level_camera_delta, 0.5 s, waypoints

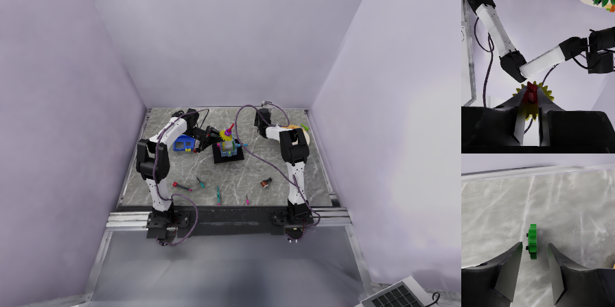R 214 880 804, 11 43 90, 99 0 -12, 38. L -26 696 515, 90 40 -20, 12 20 97, 13. Camera 937, 1 85 53, 100 -2 0

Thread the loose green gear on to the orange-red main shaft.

R498505503501497499499 L500500500500500500487
